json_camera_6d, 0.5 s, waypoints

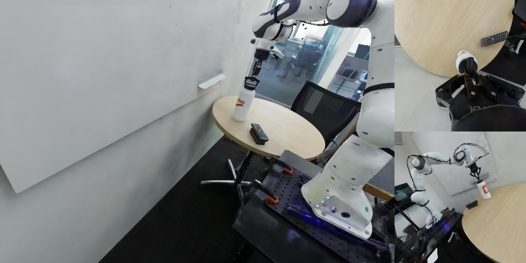R 323 -307 1115, -19 81 56, -19 53 -83, 17. Camera 581, 19 -81 -55
{"arm": {"position": [0.323, -0.307, 1.115], "rotation": [0.964, 0.262, -0.055, -0.192, 0.530, -0.826], "gripper": 0.017}}

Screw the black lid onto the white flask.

{"arm": {"position": [0.321, -0.298, 1.118], "rotation": [0.595, 0.544, -0.591, -0.781, 0.218, -0.585], "gripper": 0.000}}
